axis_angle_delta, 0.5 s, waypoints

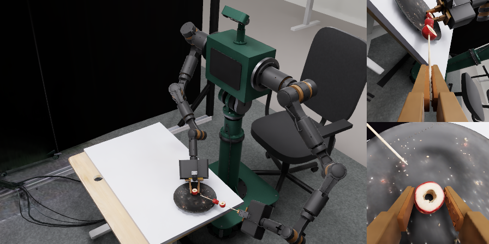R 418 226 28, 37 61 -70, 86 -52 0, 29. L 357 483 73, 0 -91 -42, -66 -32 68, 1. Camera 1208 1303 1343, -46 -68 -56, -83 56 0

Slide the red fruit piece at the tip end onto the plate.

right position: 0.3 -0.1 -0.2; rotation: -0.36 0.40 -0.84 0.7; gripper: 4.9
left position: 0.8 0.2 -0.1; rotation: -0.26 0.94 0.20 20.4; gripper: 0.0
